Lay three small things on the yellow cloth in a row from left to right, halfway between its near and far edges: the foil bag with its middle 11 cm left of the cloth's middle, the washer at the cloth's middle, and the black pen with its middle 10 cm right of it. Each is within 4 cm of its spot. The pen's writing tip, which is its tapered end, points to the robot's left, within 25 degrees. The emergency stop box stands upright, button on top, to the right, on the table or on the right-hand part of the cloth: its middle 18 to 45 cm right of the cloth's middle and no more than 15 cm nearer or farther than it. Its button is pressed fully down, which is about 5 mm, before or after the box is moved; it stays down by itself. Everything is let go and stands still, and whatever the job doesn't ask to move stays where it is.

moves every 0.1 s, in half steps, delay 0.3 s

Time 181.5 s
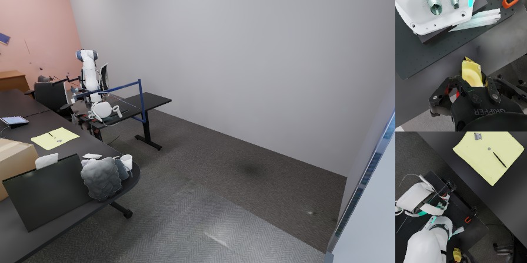C528 R163748882512597479406504465054e191584851

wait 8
R500474500
R500450500
R493410495e714516460
R479376496499504506490
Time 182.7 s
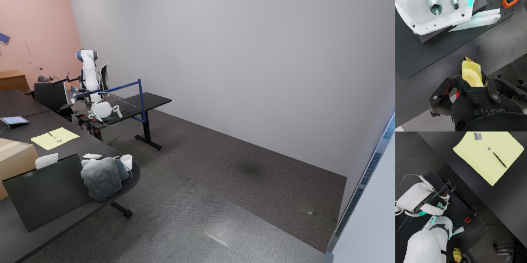C528 R163748882513597479407504464054e195584850

R451372489500500512490
R433378478502494512490
R407410450506484509490
R391438431507474503490
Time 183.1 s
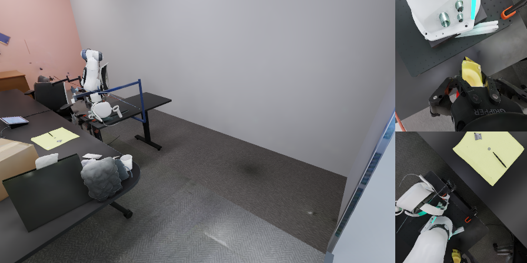C528 R163738880516596478408506460054e211585847

R376462411504468499490
R368474401503464495490
R366482401505462493490
R365486407507460495490
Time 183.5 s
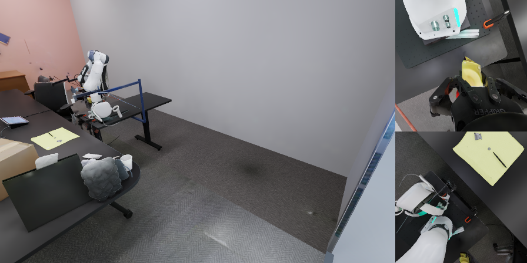C528 R147727871512597480414500449054e223587846

R370494404507456497490
R375500397507454497490
R384504389508448499490
R391508382508444499490
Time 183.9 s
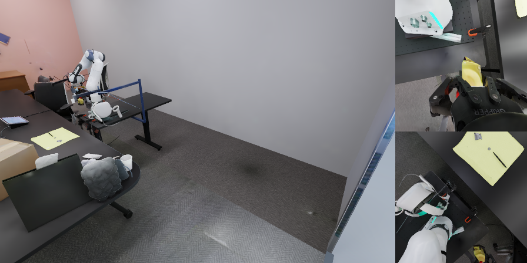C528 R127724853516597483427500431054e209585850

R399512374506442501490
R404514367506440501490
R412518364506438501490
R417520359506438501490
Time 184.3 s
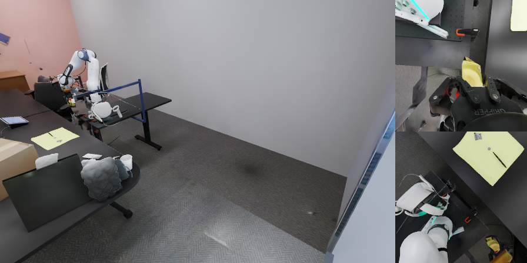C528 R111725832519597488449500414054e190583843

R422522356504438501490
R428524353504436501490
R433524350504436499490
R435524345504436497490
